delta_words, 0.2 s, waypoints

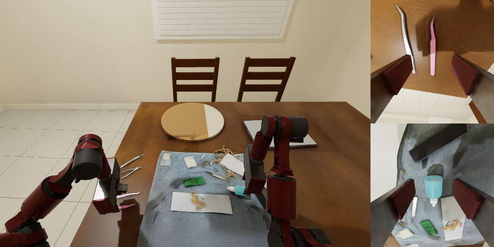R 227 597 385, 0 100 0, -20 0 -98, 56. L -255 613 333, -1 100 0, 17 0 -98, 58. Base. Camera 662, -1 61 79, 100 1 0

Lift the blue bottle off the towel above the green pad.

R down 6 away 1 ccw 1 close 3 L close 1
